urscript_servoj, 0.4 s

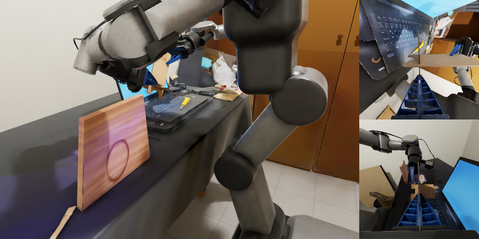R joints -38 -62 42 -94 41 -51 11, 373 -46 233, 5 95 -32, 98 -11 -15, 3. L joints -43 54 -41 -78 -54 -74 -98, 344 89 180, -17 -84 -51, 8 -53 84, 2. Camera -187 821 402, 46 -80 -38, -87 -50 0
servoj([-0.6625, -1.0807, 0.7340, -1.6367, 0.7240, -0.8841, 0.1945]) # right
rq_move(248) # right
servoj([-0.7512, 0.9416, -0.7225, -1.3583, -0.9385, -1.2867, -1.7095]) # left
rq_move(250) # left

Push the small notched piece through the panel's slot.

servoj([-0.6625, -1.0809, 0.7340, -1.6366, 0.7217, -0.8843, 0.1945]) # right
rq_move(255) # right
servoj([-0.8096, 0.9127, -0.7604, -1.2648, -0.9173, -1.3029, -1.6756]) # left
rq_move(255) # left
